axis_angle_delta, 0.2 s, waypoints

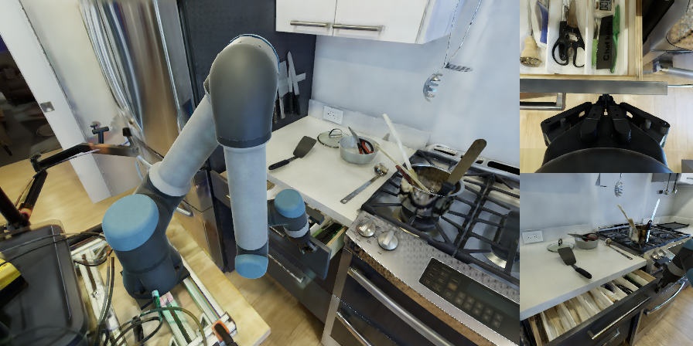R 424 -180 -86, 31 0 -95, 1 -100 0, 1. Camera -62 -504 641, 55 60 -58, 72 -69 -3

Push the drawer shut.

position: 1.2 0.1 -0.2; rotation: -0.32 0.94 -0.12 0.4; gripper: 0.0
